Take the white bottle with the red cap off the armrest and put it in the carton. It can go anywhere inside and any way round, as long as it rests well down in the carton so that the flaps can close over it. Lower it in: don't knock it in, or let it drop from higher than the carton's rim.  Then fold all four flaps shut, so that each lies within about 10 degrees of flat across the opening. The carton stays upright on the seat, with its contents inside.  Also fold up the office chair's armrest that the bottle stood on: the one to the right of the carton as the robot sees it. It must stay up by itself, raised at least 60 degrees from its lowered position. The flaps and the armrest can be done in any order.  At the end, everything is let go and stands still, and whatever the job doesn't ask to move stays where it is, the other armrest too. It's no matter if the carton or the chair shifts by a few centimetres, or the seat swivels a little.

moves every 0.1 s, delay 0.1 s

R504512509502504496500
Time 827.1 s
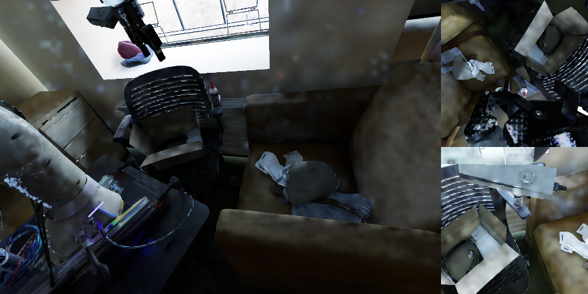C544 R435555419508599510428498569088e373457312

R508523518503508493500
R508523517503508493500
R510530520503509491500
R514532522503511489500
R517534525504513488500
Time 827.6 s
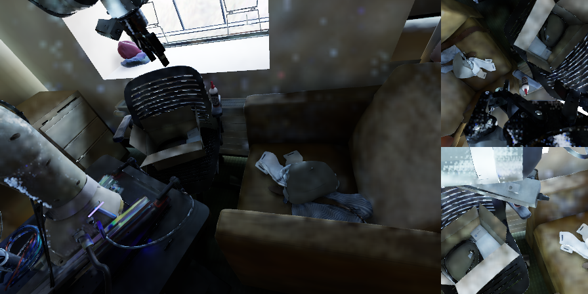C544 R437563426517598513434501575088e375456319

R516537528505514488500
R516539530506514488500
R515538530506513488500
R515538530506513489500
R515536533506514489500
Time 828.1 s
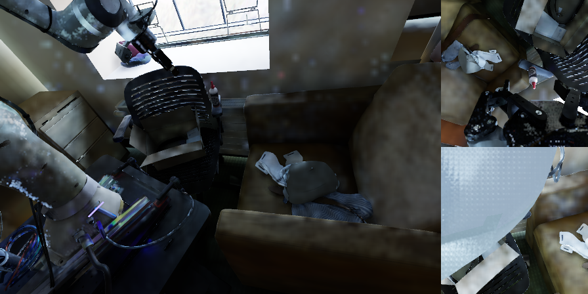C544 R441576433535593514447507585088e381457331

R516533535507513490500
R516534538507513490500
R517536538507514490500
R518535536506514489500
R516535537506514488500
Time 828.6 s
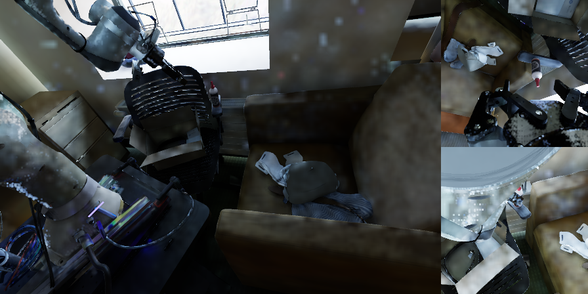C544 R447591444551585513465507593088e395462348

R515535538506514487500
R515534538506514487500
R516534537506513487500
R516532535506512488500
R516528531505511489500
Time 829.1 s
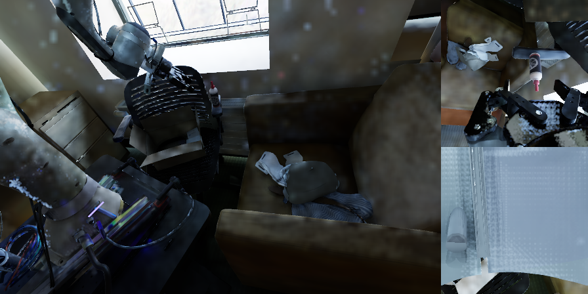C544 R451605454564576508482505598088e403472364

R515523527505509490500
R513515522504507492500
R511511519504505493500
R510507516503504493500
R509505514503504493500
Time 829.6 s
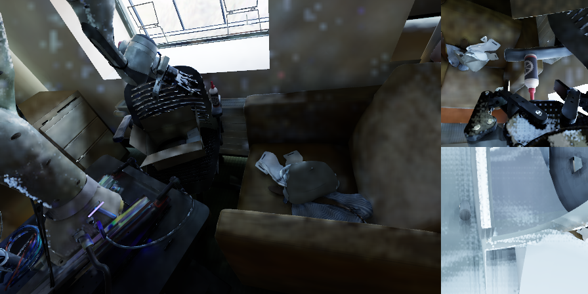C544 R454613460570571504492503600088e406482375

R507504512503503494500
R506504512503503494500
R507504511503503494500
R507504511503503494500
R506502510502502495500
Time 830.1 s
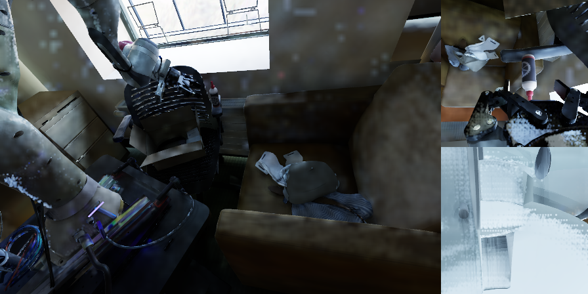C544 R455616463573568502496501600088e407485378

R505500508502501496500
R505498507502501496500
R505496505502501496500
R504495504501500496500
R504495504501500497500
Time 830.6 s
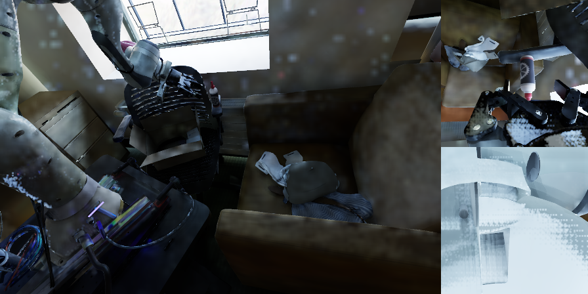C544 R456617464574567502497501600088e407487380

R502497504
R502498503
hold
hold
hold
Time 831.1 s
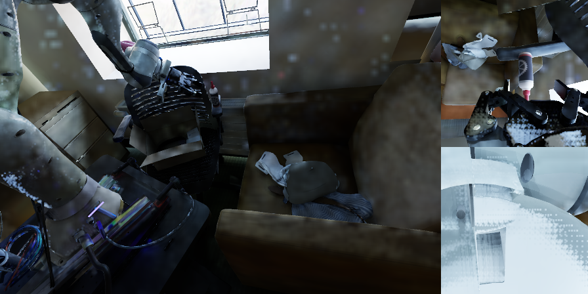C544 R456616465575566502497500600088e406488380

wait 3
R511509500
R522518501
R532527502
R537535504
R528530505
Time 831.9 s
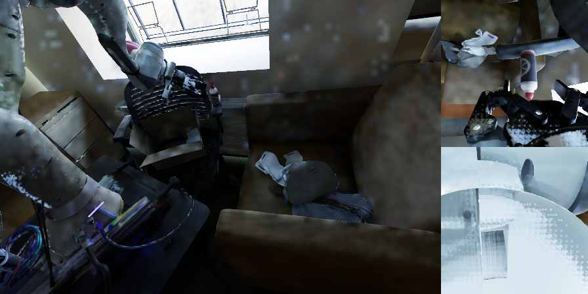C544 R464620464577564501497501600088e408491382

R521526505501500503500
R515520506502500503500
R508512505502499503460
R504507504502499503460
R501504503501499503460
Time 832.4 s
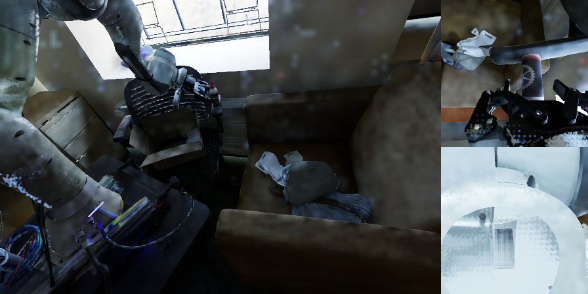C544 R471627465577564501498501600069e412497385

R500502502501499503460
R500502502501499503460
R500502501501499503460
R500502501501499503462
R499502500500499502462
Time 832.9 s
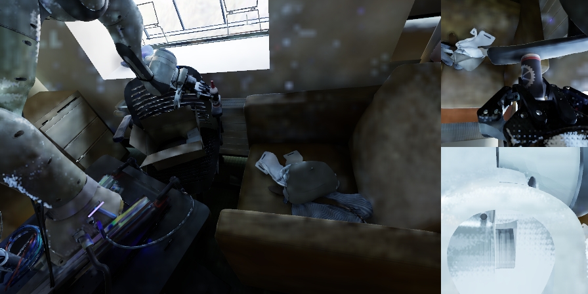C544 R471627465577564502498500600038e412498385

R498502499500499502462
R497502499
R497502499
R497502499
R497502499
R496492498
R496481498
R490471496
R484461493
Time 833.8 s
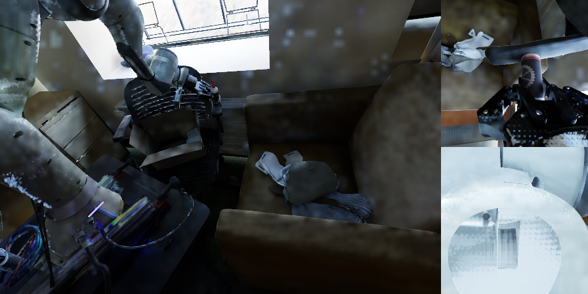C544 R471626467575566504497498600038e412496384

R486464490
R488471487
R493480485497502500490
R496487486497502500490
R497490487497502500490
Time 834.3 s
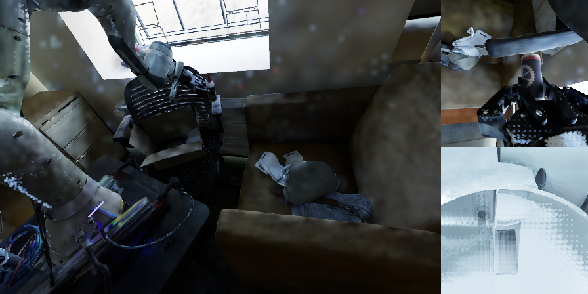C544 R468620467575566506495497600038e411492382

R498490488497502500490
R498489490497502499490
R500490493
R500493496
R499497498
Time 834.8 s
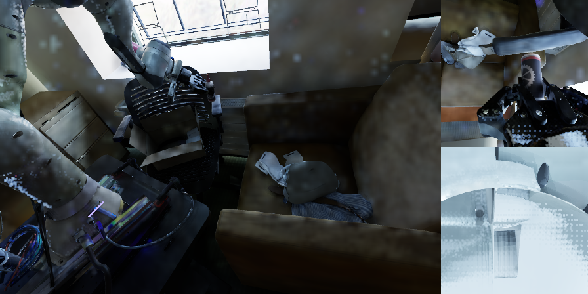C544 R468618465575566503497500600038e410490380

hold
R499502501
R500502502
R500502503
R500502503
R500502503
R501502502
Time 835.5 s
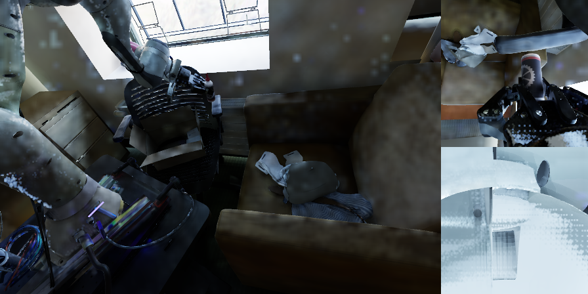C544 R467617464576565502497501600038e410489380

R501502502
R502502502
R502502502
R487503501500498505490
R472504501499497510490
R457505501498495515490
R449504499497493518490
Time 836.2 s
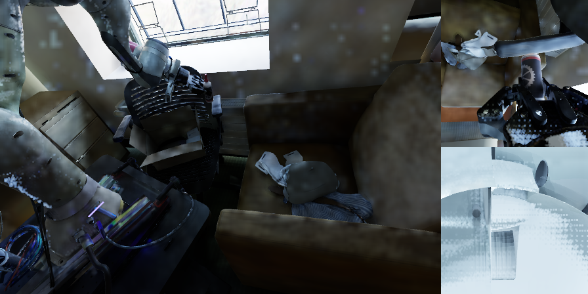C544 R463618464573569502497501600037e409489380

R450500496497493518490
R451497492498492518490
R452496491498492518490
R454495490498493518490
R453496490498493518490
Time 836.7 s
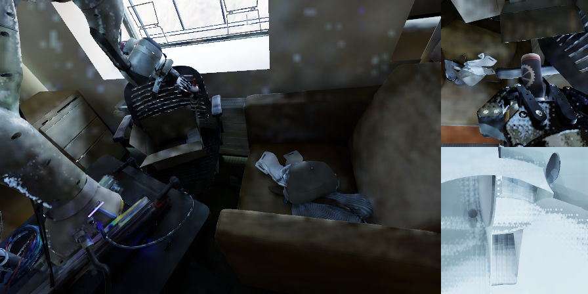C544 R443621466554584503489504599037e409486378

R452496491498492518490
R454496491499493517490
R454497491499493518490
R453498492499493518490
R456498492499493517490
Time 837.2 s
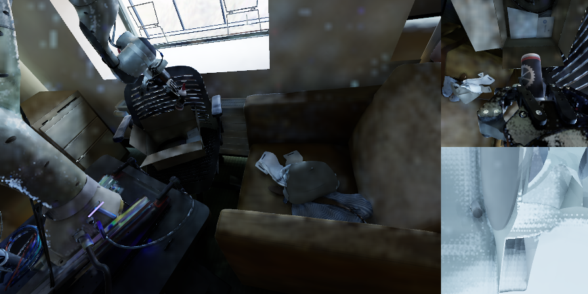C544 R425623464534594502481505598037e410484375

R457502493499494517490
R456505493499494518490
R459508495499495518490
R459515496499496519490
R458521498499496520490
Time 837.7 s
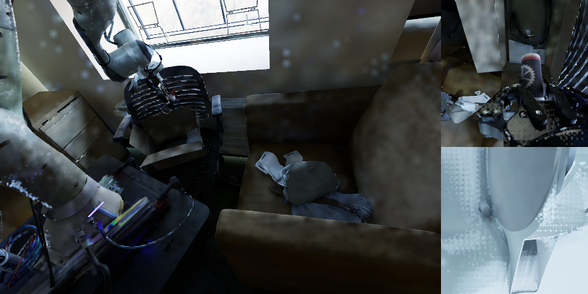C544 R409625462515599499475505597037e413485374

R460523499500497520490
R462529500500498520490
R465532502499499520490
R467533504499499520490
R470537507499500520490
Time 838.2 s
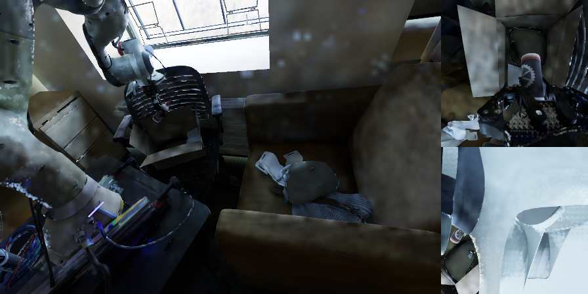C544 R395636458493600493471505596037e419493377

R473540508500502520490
R474542508500502519490
R481530510501502515490
R482530510501502514490
R482531511501503515490
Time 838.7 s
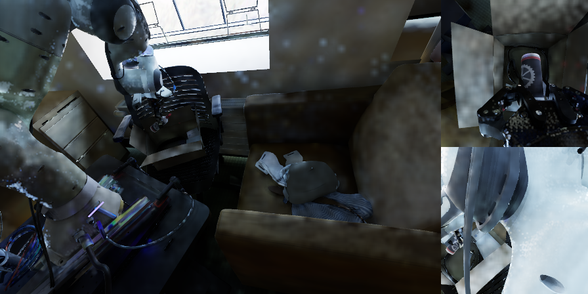C544 R387651457476596488471504596037e426508381

R481535509500503515490
R485527509501503513490
R488531509501503511490
R490534509501502510490
R490539508501502510490
